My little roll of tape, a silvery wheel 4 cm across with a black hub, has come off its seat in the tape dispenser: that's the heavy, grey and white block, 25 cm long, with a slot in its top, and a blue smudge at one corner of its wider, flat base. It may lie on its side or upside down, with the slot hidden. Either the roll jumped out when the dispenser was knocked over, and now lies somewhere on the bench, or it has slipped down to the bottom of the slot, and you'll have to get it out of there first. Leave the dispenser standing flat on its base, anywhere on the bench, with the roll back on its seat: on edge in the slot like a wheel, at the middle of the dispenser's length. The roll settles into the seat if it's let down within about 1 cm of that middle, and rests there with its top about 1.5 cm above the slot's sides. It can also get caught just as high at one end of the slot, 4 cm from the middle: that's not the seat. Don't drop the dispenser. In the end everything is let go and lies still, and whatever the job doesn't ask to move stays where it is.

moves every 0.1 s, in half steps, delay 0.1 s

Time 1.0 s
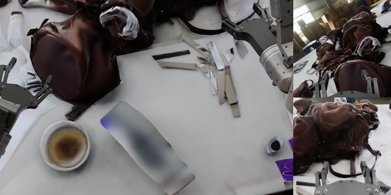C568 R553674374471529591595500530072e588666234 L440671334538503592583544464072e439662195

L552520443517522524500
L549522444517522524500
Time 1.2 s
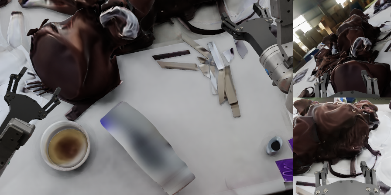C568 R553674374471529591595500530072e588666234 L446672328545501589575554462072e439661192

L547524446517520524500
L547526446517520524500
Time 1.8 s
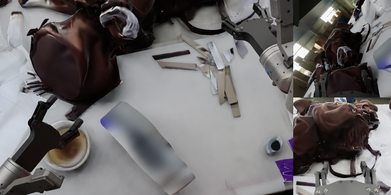C568 R553674374471529591595500530072e588666234 L458678315561499579552576461072e440660187

L527518469510512514500
L524518470511510512500
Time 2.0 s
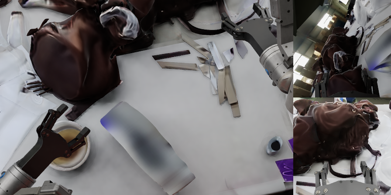C568 R553674374471529591595500530072e588666234 L462680311566499575545580461072e442660186

L535526456515516519500
L525522468510512514500e498496493
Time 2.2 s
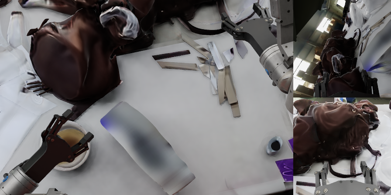C568 R553674374471529591595500530072e588666234 L466683306570500571537586464072e443660186

L524520470510510514500e498496493
L539530456514518521500
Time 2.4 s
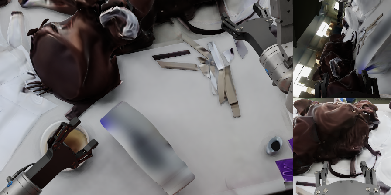C568 R553674374471529591595500530072e588666234 L468685304573501569531589466072e443660185

L530522465510512514500
L527520469511512512500
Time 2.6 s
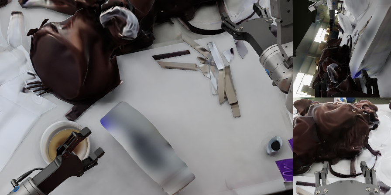C568 R553674374471529591595500530072e588666234 L471687300576503565524592469072e443659185

L539530458515518519500e460478487
L530526463510514516500
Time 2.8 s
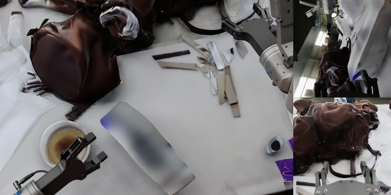C568 R553674374471529591595500530072e588666234 L475690296579505561515595473072e441658184

L530524465508512513500
L532526466512514514500e473484493
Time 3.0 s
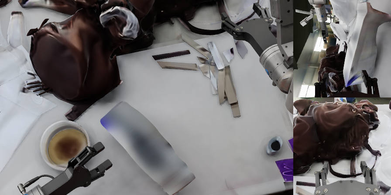C568 R553674374471529591595500530072e588666234 L478693293582507557509597476072e439657183

L529522467511512512500e451474495
L519518474503510509500
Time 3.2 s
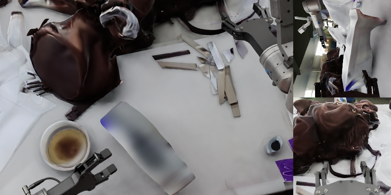C568 R553674374471529591595500530072e588666234 L480695290583508555504598480072e436655182

L519514479504508508500
L516514482506508508500e461478504
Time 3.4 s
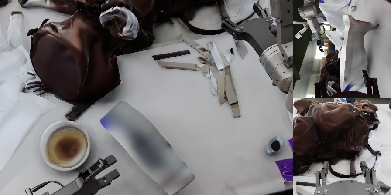C568 R553674374471529591595500530072e588666234 L482696289584510553500598481072e432654182

L517514480505506506500e452474506
L515514480504508508500
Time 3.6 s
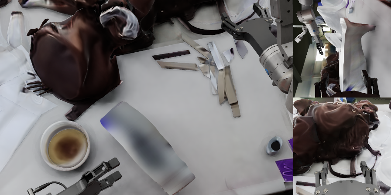C568 R553674374471529591595500530072e588666234 L483697287585511551498599484072e429652183

L514510483503506505500
L510508488503504505500
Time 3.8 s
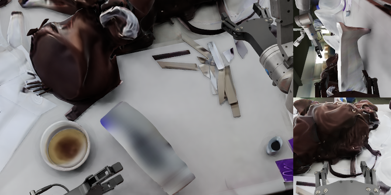C568 R553674374471529591595500530072e588666234 L484698286586512550495599485072e427651183

L510508488503504505500e475484507
L512508487503504505500e470484509
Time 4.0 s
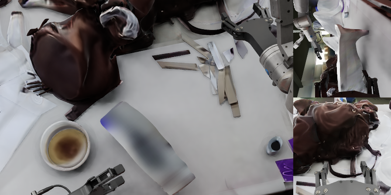C568 R553674374471529591595500530072e588666234 L485699285586513549494599486072e425649183

L511508487503506503500
L506502494
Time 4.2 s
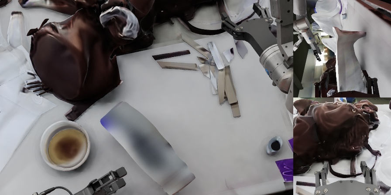C568 R553674374471529591595500530072e588666234 L486700283587513548492599487072e423648184

hold
hold
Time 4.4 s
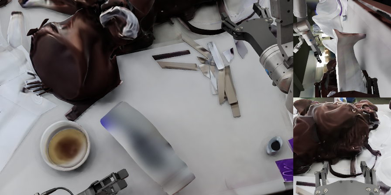C568 R553674374471529591595500530072e588666234 L486700283587513547492599488072e423648184

hold
L522508509499500502500
L545516516
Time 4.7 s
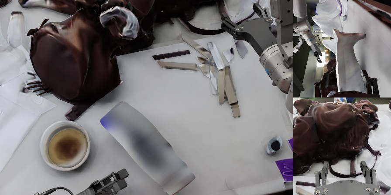C568 R553674374471529591595500530072e588666234 L487701284587514547491599487072e424649185

L557512520498500499500
L552510521
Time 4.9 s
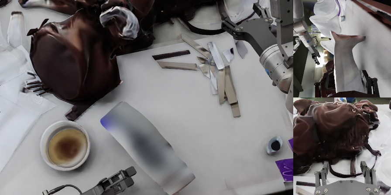C568 R553674374471529591595500530072e588666234 L493703285587515547490599486072e427652186

L549506524
L546506527e516520522
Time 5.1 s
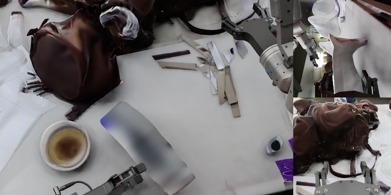C568 R553674374471529591595500530072e588666234 L498703288587515547491599486072e429654187

L537504522e511514518
L529502515
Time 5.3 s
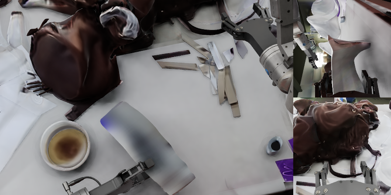C568 R553674374471529591595500530072e588666234 L502704290587515547491599486072e431656189

L520502510
L516502509
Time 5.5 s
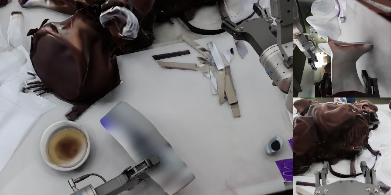C568 R553674374471529591595500530072e588666234 L504704291587514547491599486072e432657190

L513500506
L510496503
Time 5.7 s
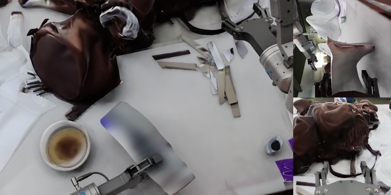C568 R553674374471529591595500530072e588666234 L505704292587515547491599486072e432657190

L507492504
L507490504
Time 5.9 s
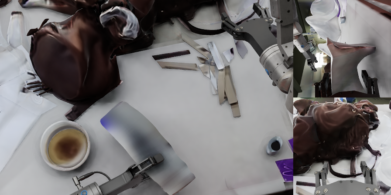C568 R553674374471529591595500530072e588666234 L505704292587515547491599486072e433658191

L505490504500500500495
L505490504500500500495
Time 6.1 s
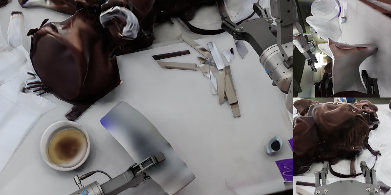C568 R553674374471529591595500530072e588666234 L506703292587515547490599486071e433658191

L504490501502498501460
L502492501501498498460
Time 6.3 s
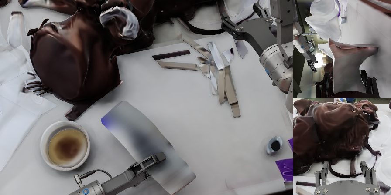C568 R553674374471529591595500530072e588666234 L506703292587516547489598486061e433658190

L502492501501500498460
L501492503501500498460
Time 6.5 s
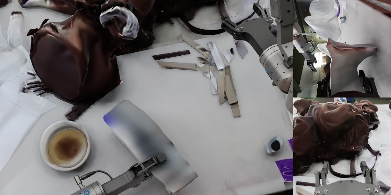C568 R553674374471529591595500530072e588666234 L506703292586516547489598486061e433658190

L501492503501500498460
L501492503
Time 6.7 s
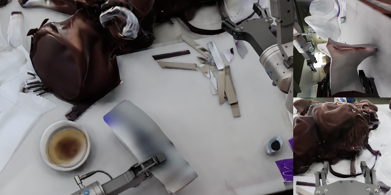C568 R553674374471529591595500530072e588666234 L506703292586517547489598486061e433658190

L501492503
L501492503
L501494503
L501492503
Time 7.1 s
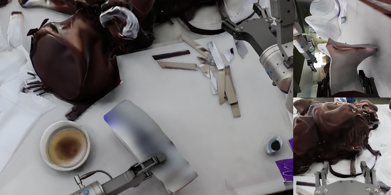C568 R553674374471529591595500530072e588666234 L506703292587516547490598486060e433658190

L501488503
L499480502
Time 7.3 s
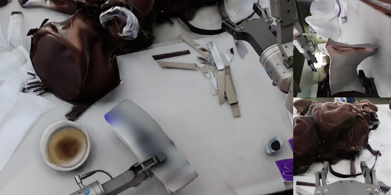C568 R553674374471529591595500530072e588666234 L507702293587516547490598486060e433658190

L500474500
L500474500
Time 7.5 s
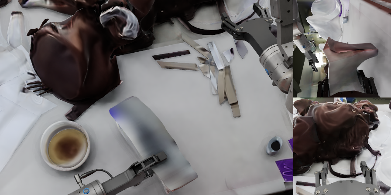C568 R553674374471529591595500530072e588666234 L507700293587516547490598485059e433657189

L500476500
L498486499
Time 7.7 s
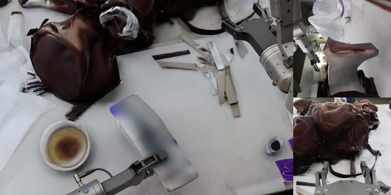C568 R553674374471529591595500530072e588666234 L507698293587516547490598486059e433657188

L498494499
hold
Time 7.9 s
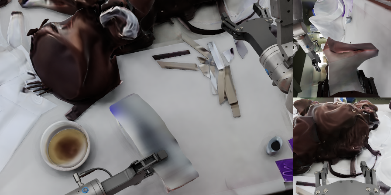C568 R553674374471529591595500530072e588666234 L507697292587516547490598486059e433657188

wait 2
L501490504493498496490
L502480507485494493490
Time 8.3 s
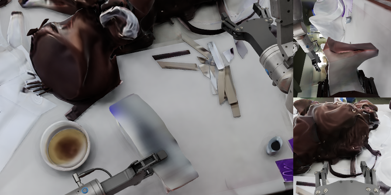C568 R553674374471529591595500530072e588666234 L506697293587516547491598483059e433657188

L503468509476492490490
L505460510469490486490
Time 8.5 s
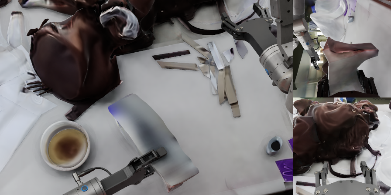C568 R553674374471529591595500530072e588666234 L507694294585518549495596474059e434657187

L505456512469490486490
L505456512468490488490e484490497
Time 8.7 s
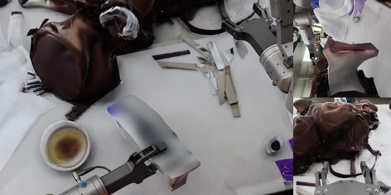C568 R553674374471529591595500530072e588666234 L507690295584519550502593462059e434656186

L505460510468490488490e481490500
L508464507466492487490
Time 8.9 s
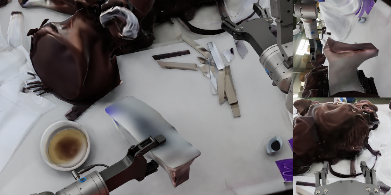C568 R553674374471529591595500530072e588666234 L507686297583521552508587452059e433656185

L511468506466492487490
L508470509468492488490
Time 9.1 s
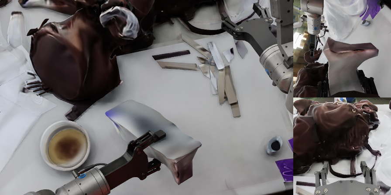C568 R553674374471529591595500530072e588666234 L507683298582524552514579441059e432655186

L509472511469492486490
L507474513468490488490
